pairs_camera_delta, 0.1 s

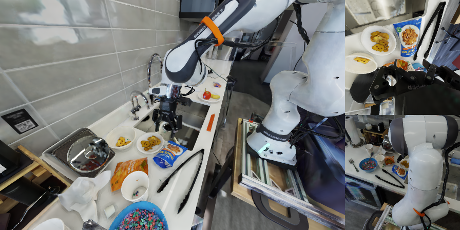R -37 88 507, -14 97 19, 80 23 -56, 88. Camera 524, 5 -79 -61

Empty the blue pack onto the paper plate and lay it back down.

position x=+9 y=-5 z=+4 rotation rx=+0.1 ry=+1.2 rz=-1.5 grip=-1
